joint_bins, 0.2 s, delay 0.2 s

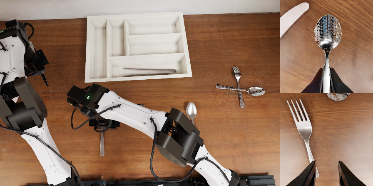R joints 60 134 117 -75 1 63, 227 136 71, -2 -4 -100, -6 -100 4, 31. L joints 18 135 122 -72 -2 -10, 448 413 71, 3 4 -100, 49 -87 -2, 10. Camera 18 28 898, 37 -1 -93, -3 -100 0

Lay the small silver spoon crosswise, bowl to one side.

117 113 104 137 129 137 88 120 111 105 133 129 145 0
